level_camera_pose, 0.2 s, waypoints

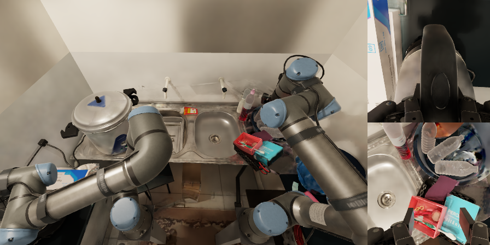R 430 536 546, 22 91 36, 85 0 -53, 58. L -642 715 150, -24 97 -1, 4 0 -100, 38. Camera 951, -1 76 65, 100 1 0
R608634387522591536585500447058 L339679287476597499504500400038

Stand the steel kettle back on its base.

L339681288476597499504500400000
